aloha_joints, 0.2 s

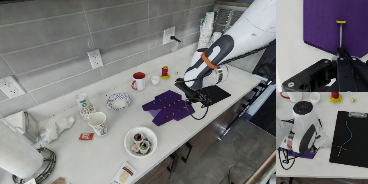R joints 14 24 -17 -134 14 156 76, 510 -45 20, -1 0 -100, 100 -2 -1, 2. Camera 159 500 631, 67 -35 -65, -51 -86 -6
[0.239, 0.414, -0.294, -2.334, 0.250, 2.730, 1.326, 0.02]

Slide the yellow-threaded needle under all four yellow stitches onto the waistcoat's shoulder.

[0.259, 0.417, -0.289, -2.337, 0.250, 2.736, 1.348, 0.00]
